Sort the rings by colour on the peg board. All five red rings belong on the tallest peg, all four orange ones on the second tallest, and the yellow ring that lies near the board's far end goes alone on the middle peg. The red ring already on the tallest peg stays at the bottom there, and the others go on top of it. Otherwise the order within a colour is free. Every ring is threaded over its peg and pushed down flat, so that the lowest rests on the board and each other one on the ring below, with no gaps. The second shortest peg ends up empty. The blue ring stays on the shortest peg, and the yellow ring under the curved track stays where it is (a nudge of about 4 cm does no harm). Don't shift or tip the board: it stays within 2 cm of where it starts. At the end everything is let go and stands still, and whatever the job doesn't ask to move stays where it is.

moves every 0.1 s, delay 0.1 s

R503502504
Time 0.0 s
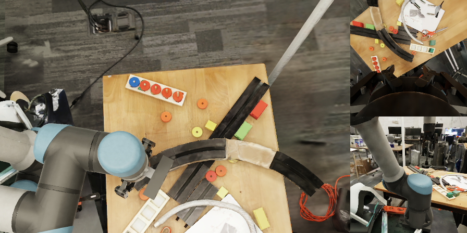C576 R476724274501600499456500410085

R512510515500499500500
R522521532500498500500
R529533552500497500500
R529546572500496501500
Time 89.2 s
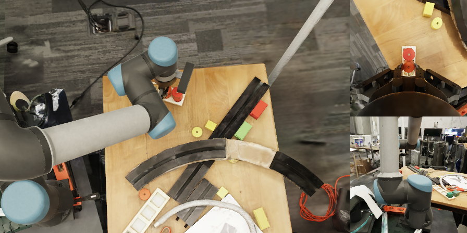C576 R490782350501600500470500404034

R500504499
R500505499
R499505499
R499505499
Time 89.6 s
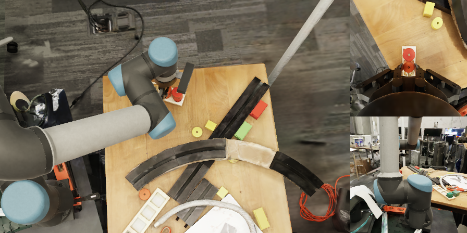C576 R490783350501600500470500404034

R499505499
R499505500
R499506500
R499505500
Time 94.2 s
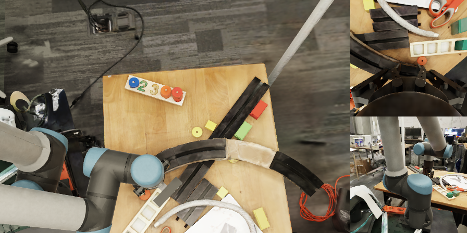C576 R481784271500600500431500427048

R481510476500505500500
R491504490
R498501498
hold
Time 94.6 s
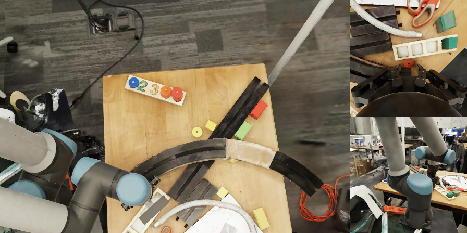C576 R474787262500600500427500432048

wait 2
R499507500
R499512500
R499517500
R500517500
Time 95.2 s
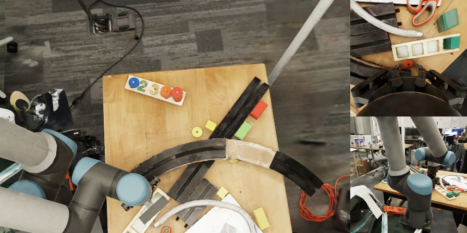C576 R474790262500600500427500432048

R500516500
R500511500
R499507500
R499504501
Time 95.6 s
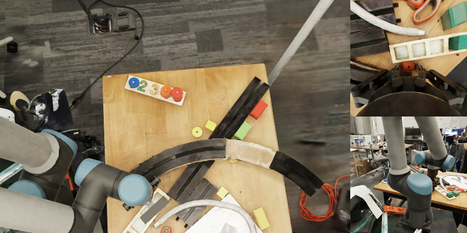C576 R474795262500600500427500432048

R499503501
hold
R499501500
R499500500500500500460
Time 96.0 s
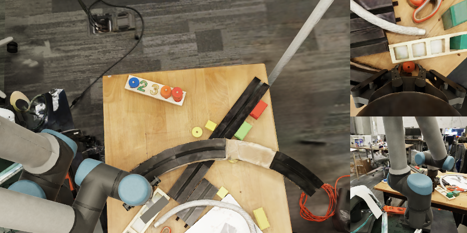C576 R474795262500600500427500432048

R499500500500500500460
R500499500500500500460
R500499500500500501464
R500499500500500501464
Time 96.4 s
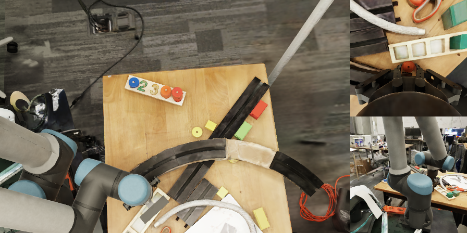C576 R474795262500600500427500432036

R500498500500500500464
R497497496
R494497493
R492493492
